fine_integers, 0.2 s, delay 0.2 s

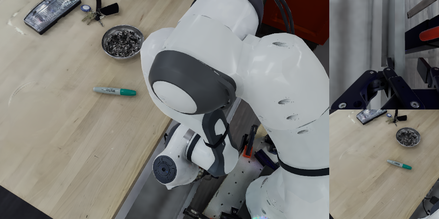R 205 -28 -188, -19 -48 -85, -94 -15 30, 42. Camera 153 297 819, 27 -37 -89, -81 -59 0
20530,-2820,-18789,20408,-16255,2131,4189

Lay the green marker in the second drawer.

20815,-3458,-11683,19622,-16509,2211,4169
